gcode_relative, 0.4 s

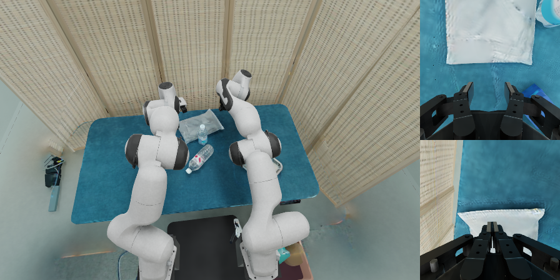R 810 -121 111, 7 36 -93, -93 -32 -19, 1. L 687 176 113, 1 -2 -100, -92 -38 0, 45. Camera -158 12 1217, 55 -4 -84, -5 -100 1

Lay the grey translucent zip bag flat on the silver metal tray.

T1 G91 G1 X-0.1 Y0.2 Z-12.8 A-3.5 B-1.4 C-0.1 S0.0
T2 G91 G1 X-0.2 Y-1.0 Z-13.2 A0.0 B0.0 C0.0 S44.9
